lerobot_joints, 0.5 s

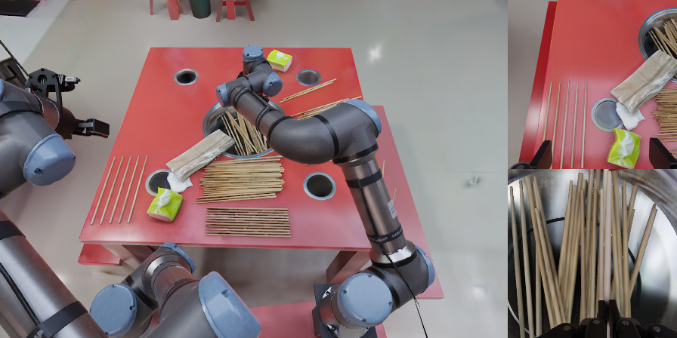R joints -63 -143 -56 -72 90 8, 785 -64 33, 0 0 -100, 31 -95 0, 7. L joints -45 -54 -110 -86 70 42, 378 361 419, 47 -1 -88, -2 -100 0, 88. Camera -116 -46 989, 54 -1 -84, -4 -100 -2
{"right_j1.pos": -63.5, "right_j2.pos": -142.5, "right_j3.pos": -55.7, "right_j4.pos": -71.9, "right_j5.pos": 90.1, "right_j6.pos": 7.8, "right_grip.pos": 7, "left_j1.pos": -45.1, "left_j2.pos": -53.9, "left_j3.pos": -109.7, "left_j4.pos": -85.9, "left_j5.pos": 70.0, "left_j6.pos": 42.1, "left_grip.pos": 100}

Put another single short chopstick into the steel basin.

{"right_j1.pos": -63.5, "right_j2.pos": -144.3, "right_j3.pos": -57.3, "right_j4.pos": -68.4, "right_j5.pos": 90.0, "right_j6.pos": 7.9, "right_grip.pos": 1, "left_j1.pos": -45.1, "left_j2.pos": -53.9, "left_j3.pos": -109.7, "left_j4.pos": -85.9, "left_j5.pos": 70.0, "left_j6.pos": 42.1, "left_grip.pos": 100}
